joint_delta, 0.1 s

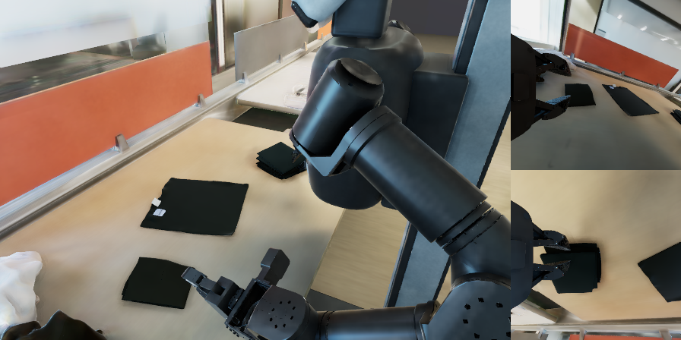R joints 43 -24 -14 -127 58 25 46, 284 -445 43, 53 -21 -82, 76 -31 57, 26. L joints 60 22 19 -119 -47 -22 3, 264 290 112, 89 -30 -36, -43 -26 -86, 50. Camera -107 714 730, 38 -77 -51, -90 -44 0

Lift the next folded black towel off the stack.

R497503504504502502498501 L500500500500500500500501
